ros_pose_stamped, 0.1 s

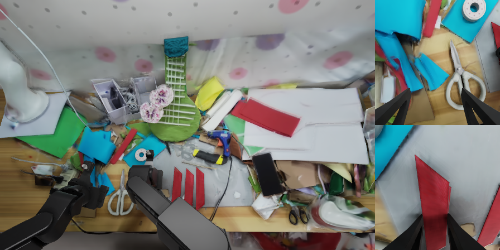R 526 40 13, 0 -7 -100, -2 -100 7, 32. L 498 218 100, 40 -9 -91, -24 -97 0, 69. Camera 384 -88 836, 43 -1 -90, 0 -100 1
right_pose: {position: {x: 0.5256, y: 0.0397, z: 0.0127}, orientation: {x: 0.999, y: -0.008, z: 0.001, w: 0.033}}
right_gripper: {position: 0.0319}
left_pose: {position: {x: 0.4977, y: 0.2178, z: 0.1001}, orientation: {x: 0.971, y: -0.117, z: 0.208, w: 0.024}}
left_gripper: {position: 0.0693}

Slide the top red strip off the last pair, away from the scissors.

right_pose: {position: {x: 0.5270, y: 0.0378, z: 0.0166}, orientation: {x: 0.999, y: -0.008, z: 0.001, w: 0.033}}
right_gripper: {position: 0.0259}
left_pose: {position: {x: 0.4975, y: 0.2178, z: 0.0999}, orientation: {x: 0.971, y: -0.117, z: 0.208, w: 0.023}}
left_gripper: {position: 0.0699}
